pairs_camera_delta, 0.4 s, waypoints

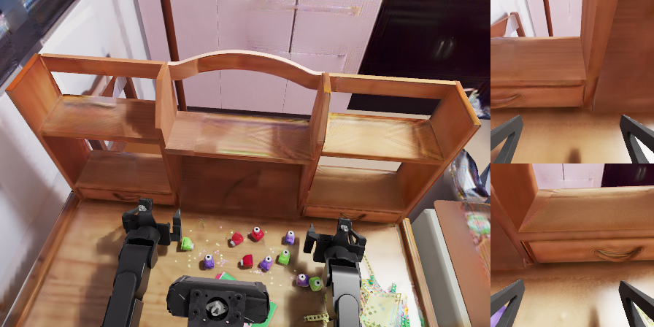R 227 178 889, 8 -46 89, 99 11 -3, 99. L -230 129 900, 7 -49 87, 100 8 -4, 99. Camera 859, 2 -62 -78

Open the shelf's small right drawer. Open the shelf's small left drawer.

R: position x=+10 y=-3 z=+0 rotation rx=-8.3 ry=-2.3 rz=-6.5 grip=-56 | L: position x=-14 y=-2 z=+1 rotation rx=-7.9 ry=+0.4 rz=+7.2 grip=-56
